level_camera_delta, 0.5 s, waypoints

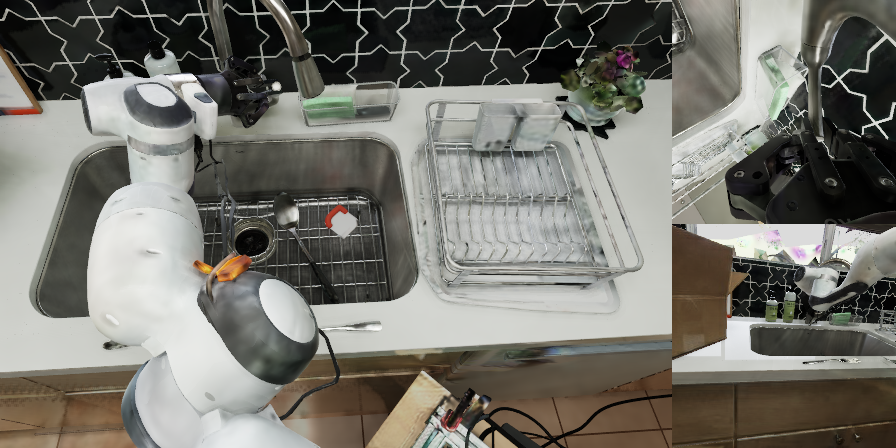R -121 597 677, 73 37 58, -29 -60 75, 18. Camera 741, 1 86 52, 100 -1 0

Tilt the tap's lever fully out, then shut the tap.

R500504504500499499482
